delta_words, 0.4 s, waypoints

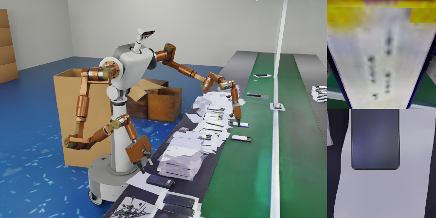R -86 807 1322, 39 91 -17, -41 0 -91, 84. L 518 774 1833, 20 98 -7, 14 4 99, 63. Base. Camera 896, 0 34 94, 100 0 0

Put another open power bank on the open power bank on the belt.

R right 0 L right 30 down 66 away 15 tipaway 2 cw 10 tipright 3 close 17 B500500500
